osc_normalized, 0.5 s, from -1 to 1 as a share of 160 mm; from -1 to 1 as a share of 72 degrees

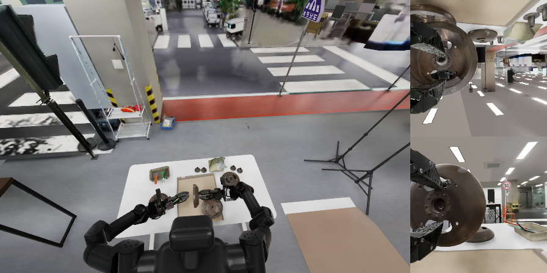R 408 -21 164, -1 100 -4, -2 -4 -100, 57. L 411 48 182, 37 -93 0, 0 0 100, 43. Camera -67 -39 1278, 69 -4 -73, -5 -100 0

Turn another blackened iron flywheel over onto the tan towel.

[0.001, -0.001, 0.001, 0.002, -0.006, 0.003, 0.67, 0.000, 0.000, 0.000, 0.000, 0.000, 0.000, 0.07]
